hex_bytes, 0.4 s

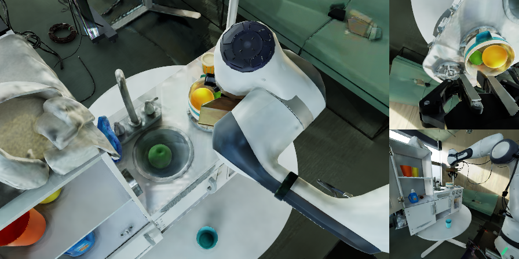R 97 588 410, 9 89 44, -98 -1 22, 34. Camera 1177, 0 89 46, 100 0 0

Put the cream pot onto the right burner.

7EC8088957F58207D09E9
